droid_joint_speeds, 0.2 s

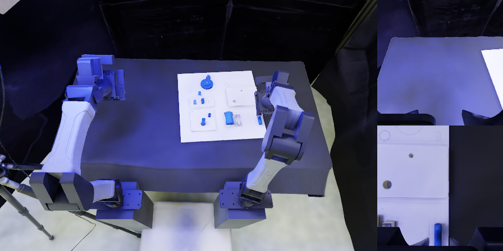R joints -17 101 68 -34 -7 -20, 351 -356 48, 40 -1 -92, 6 -100 3, 34. L joints 0 73 72 -41 0 1, 340 247 227, 74 0 -67, -2 -100 -2, 73. Camera -162 -27 917, 47 0 -88, -1 -100 0

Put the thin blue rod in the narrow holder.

[-0.01, 0.07, 0.01, -0.01, -0.01, -0.02, 0.54, 0.00, 0.00, 0.00, 0.00, 0.00, 0.00, 0.01]
